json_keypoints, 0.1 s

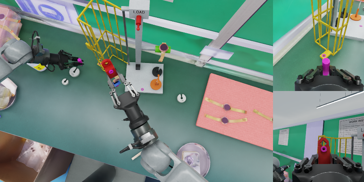R 468 -3 410, 69 70 17, 70 -71 9, 30. L 570 230 95, 35 -62 -70, -87 -50 0, 17. Camera 295 -137 997, 23 7 -97, 28 -96 0
{"right": {"points": [385.7, -87.4, 389.4, 450.9, 14.7, 408.0, 485.9, -20.7, 412.6]}, "left": {"points": [527.6, 304.9, 178.5, 554.1, 221.2, 94.6, 586.0, 239.4, 94.6]}}

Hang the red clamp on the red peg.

{"right": {"points": [380.4, -91.2, 388.1, 466.7, -12.3, 416.9, 478.5, -28.4, 418.6]}, "left": {"points": [527.7, 304.7, 178.7, 561.4, 225.3, 94.7, 578.8, 235.2, 94.7]}}
